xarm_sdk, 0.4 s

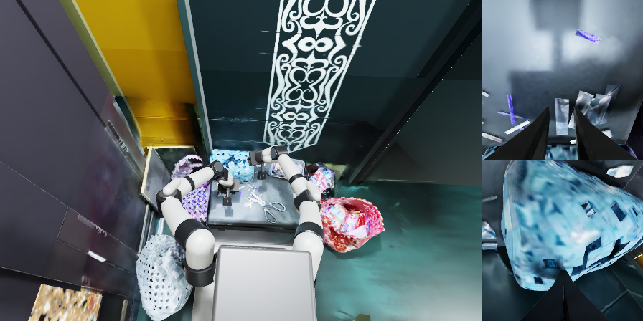R 576 28 113, 26 58 -77, -41 79 45, 0. L 425 118 32, -1 2 -100, -2 100 2, 25. Camera -149 21 1340, 51 3 -86, 6 -100 0
right.set_servo_cartesian([576.4, 28.0, 113.0, 149.6, 26.5, -167.2])
right.set_gripper_position(0)
left.set_servo_cartesian([424.9, 118.4, 31.6, 178.9, -0.3, -178.9])
left.set_gripper_position(239)

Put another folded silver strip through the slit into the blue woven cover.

right.set_servo_cartesian([576.5, 27.9, 113.3, 149.6, 26.5, -167.2])
left.set_servo_cartesian([425.5, 115.7, 31.0, 179.8, -0.2, -179.2])
left.set_gripper_position(245)
